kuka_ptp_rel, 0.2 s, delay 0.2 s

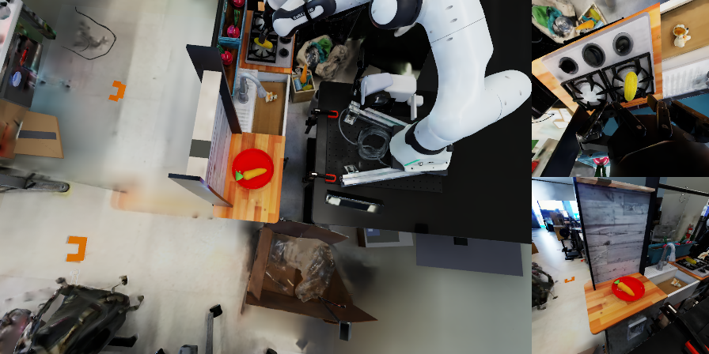R joints -54 67 18 -74 -20 153 -15, 608 -482 104, 25 -7 -97, 28 96 1, 63. Camera 507 392 1144, 1 -21 -98, -99 -13 2

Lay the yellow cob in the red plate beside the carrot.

PTP_REL {A1 0.30, A2 1.80, A3 -0.12, A4 1.67, A5 -0.15, A6 0.18, A7 -0.14}
GRIP(62.2)
